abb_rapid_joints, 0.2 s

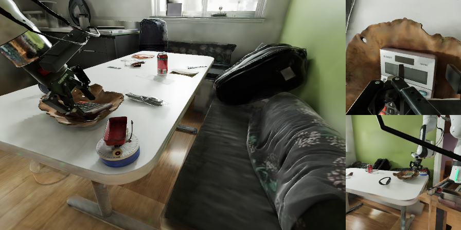R joints -9 21 11 -163 12 214 -131, 439 -28 73, 46 -8 -89, -80 -48 -37, 61. Camera 263 -514 307, 66 56 -50, 65 -76 3
MoveAbsJ [-9.4,21.3,10.7,-163.5,12.3,213.5,-130.9], vmax, fine, tool0;
g_MoveTo 61.4;

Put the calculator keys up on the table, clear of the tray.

MoveAbsJ [-1.7,25.8,3.2,-160.2,9.2,214.4,-126.9], vmax, fine, tool0;
g_MoveTo 61.1;
